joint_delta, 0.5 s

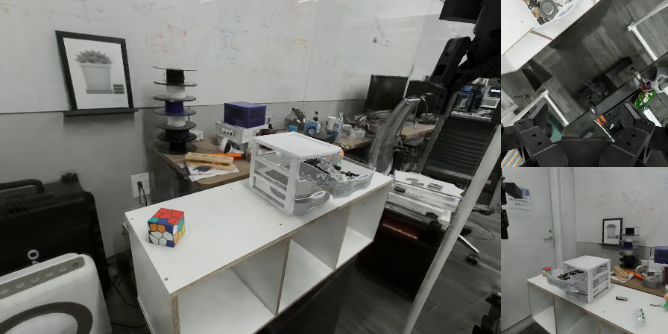R joints -204 -112 111 -89 -89 14, 359 -6 328, 2 1 -100, -61 -80 -2, 85. Camera 288 477 375, 70 -60 -39, -63 -77 7

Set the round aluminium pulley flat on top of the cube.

R526768438309527197500
